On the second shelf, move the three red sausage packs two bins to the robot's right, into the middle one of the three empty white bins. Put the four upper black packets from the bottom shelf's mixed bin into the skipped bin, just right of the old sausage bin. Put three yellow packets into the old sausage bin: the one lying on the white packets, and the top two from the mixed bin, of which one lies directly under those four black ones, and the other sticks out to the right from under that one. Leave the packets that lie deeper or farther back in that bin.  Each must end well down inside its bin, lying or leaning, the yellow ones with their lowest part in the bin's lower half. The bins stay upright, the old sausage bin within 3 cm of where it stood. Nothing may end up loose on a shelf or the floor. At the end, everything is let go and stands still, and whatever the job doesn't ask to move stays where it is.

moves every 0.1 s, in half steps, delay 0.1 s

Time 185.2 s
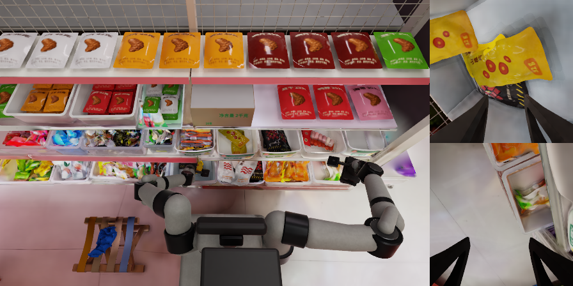C562 R646766351504599511540488591069e611675273 L464837393498580559474557422047e434731321

L516508527503528528521
L514508523503528528514
L514508519500526529519
L511510517499524531512
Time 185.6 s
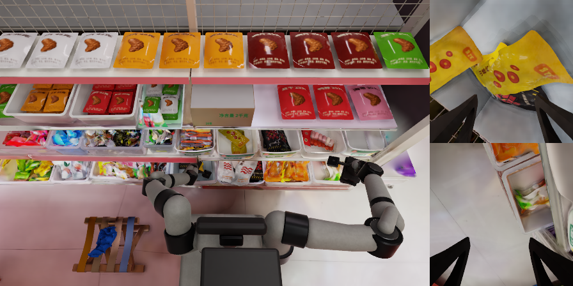C562 R646766351504599511540488591069e611675273 L467839398495578562450552431072e441732325

L506510516501524532514
L503512514501522532508
L500512512498520532505
L501512510497520534500
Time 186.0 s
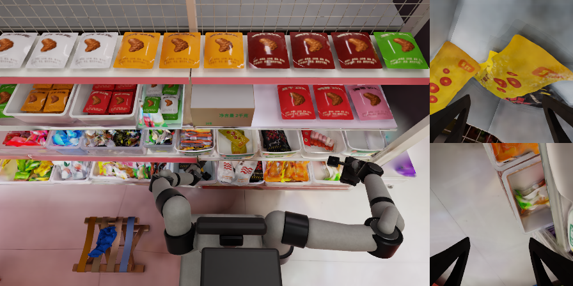C562 R646766351504599511540488591069e611675273 L468841400488577563430538440088e448733328

L501508513499520535500
L498508513499520535500
L499508516495522533500
L500510514492522531500
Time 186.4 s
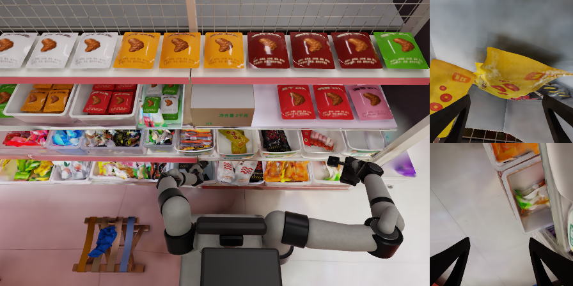C562 R646766351504599511540488591069e611675273 L467844401480574564417521448088e454734330

L502508508492516519500
L503506507495510508500
L499508502496508507500
L494510501496508507500
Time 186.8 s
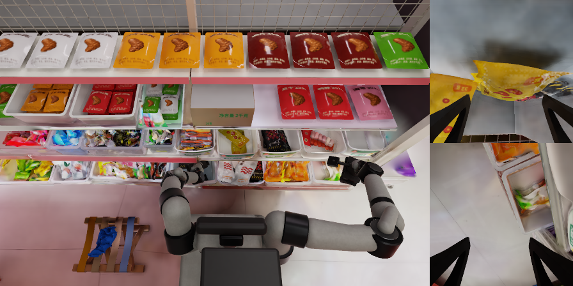C562 R646766351504599511540488591069e611675273 L468845403476574563410508457088e459735331

L498510499494508506500
L499512497495506504500
L501514498496506502500
L499510497
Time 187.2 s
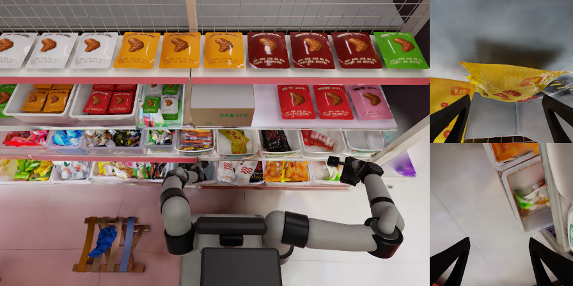C562 R646766351504599511540488591069e611675273 L467846404476574562409505459088e460735331

L501504498
hold
hold
L502504501497502505500
L503506502496502509500
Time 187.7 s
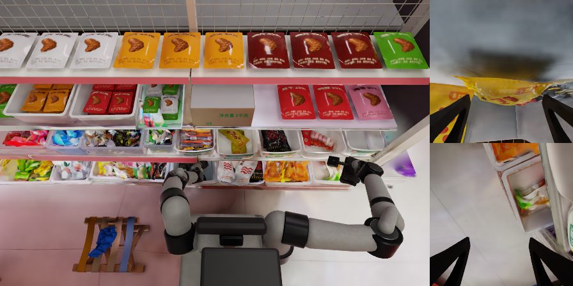C562 R646766351504599511540488591069e611675273 L467848403476575562408503460088e460736331

L505506503497502508500
L503510495496500507500
L498508496
L497504498
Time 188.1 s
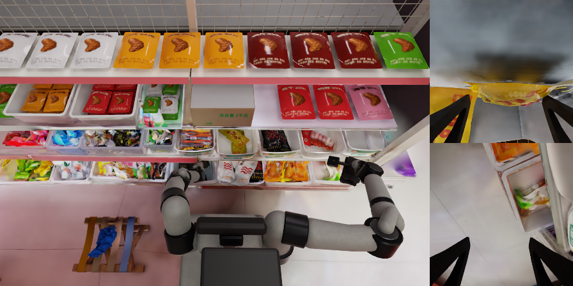C562 R646766351504599511540488591069e611675273 L468848404474575561408500461088e463737331

L496504495
L496504495
L496502495
L498502496
L497502498
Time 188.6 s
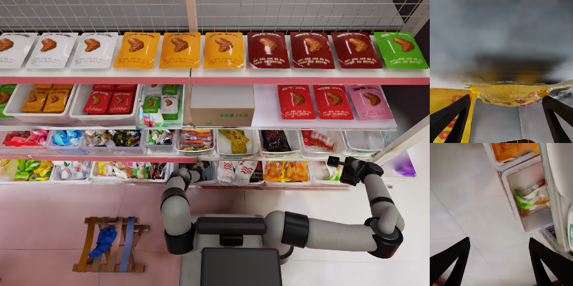C562 R646766351504599511540488591069e611675273 L468848404473575561408499461088e463737331

hold
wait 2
L499504497500500500496
L499506497
L498506499500500500460
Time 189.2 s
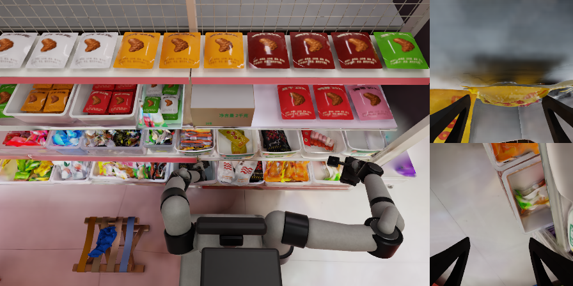C562 R646766351504599511540488591069e611675273 L467848404473575560408498461086e463737331

L501504498500502500460
L507504497499502497460
L508504498499502497460
L509504497499502497460
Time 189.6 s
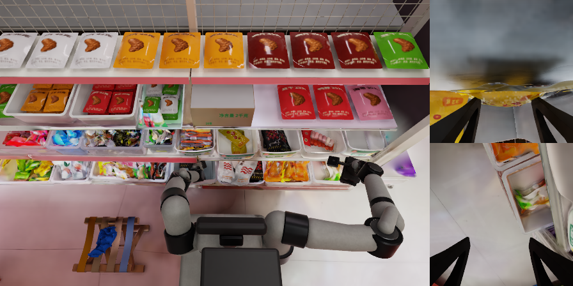C562 R646766351504599511540488591069e611675273 L465849404471574560408497460062e463738330

L508504498499502497460
L507494497502498494490
L505484496501496491490
L503470495503490485490
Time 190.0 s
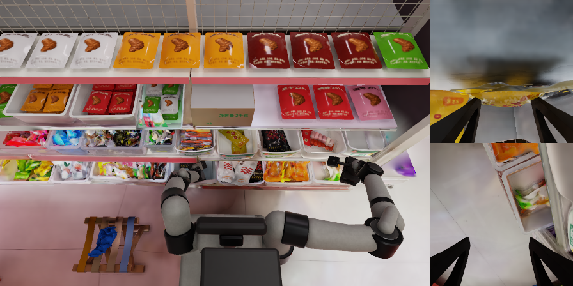C562 R646766351504599511540488591069e611675273 L466848404472574561408498460062e463737330

L494462501508484481490
L489468510508488488490
L484476518507494497490
L490480520506496502490
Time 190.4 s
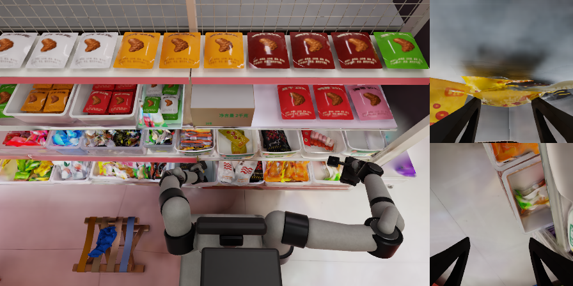C562 R646766351504599511540488591069e611675273 L467846400477578558411507455061e457734331

L495484516504498501490
L495484516
L495484516
L494488513
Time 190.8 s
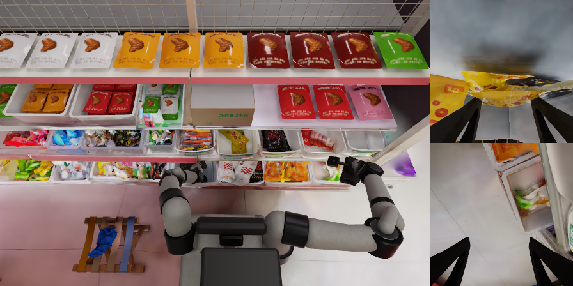C562 R646766351504599511540488591069e611675273 L467846401477577559411507455061e457733331

L496494507
L496498502
L496498502
hold
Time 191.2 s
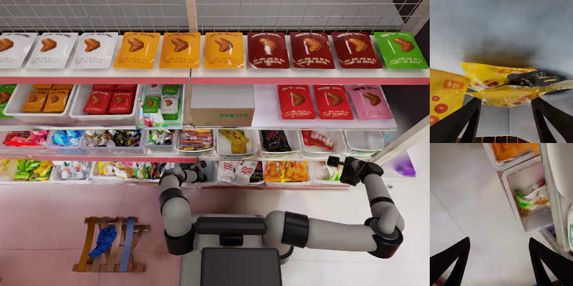C562 R646766351504599511540488591069e611675273 L466844402476577560411508455061e457733331

hold
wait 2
L499498497503490488490
L499498494507480474490
L497498491511478469490
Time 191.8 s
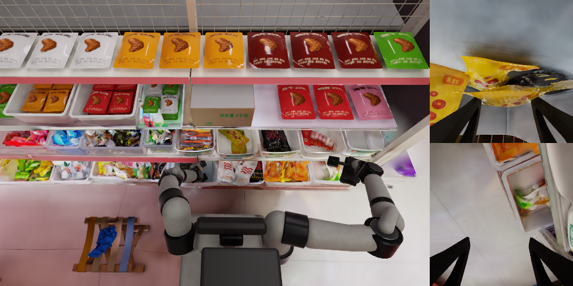C562 R646766351504599511540488591069e611675273 L466843403478576560414514450061e456733331

L493500486509478472490
L489500483507476471490
L490492489508476469490
L486490489509476472490
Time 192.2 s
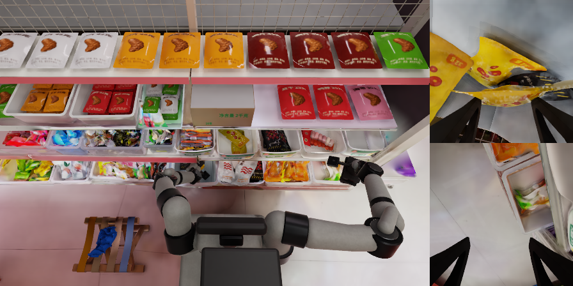C562 R646766351504599511540488591069e611675273 L465841402484576563429535439061e450733329

L484492485507474474490
L488496478504474472490
L493496474502474471490
L495496471500476471490
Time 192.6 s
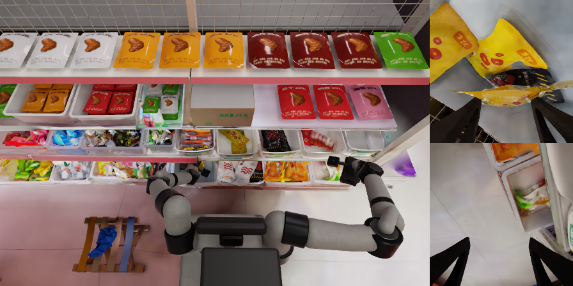C562 R646766351504599511540488591069e611675273 L463838400487576564450551430061e443733326

L496494469498476470490
L500492467496476469490
L500492467494476470490
L497492465491476470490
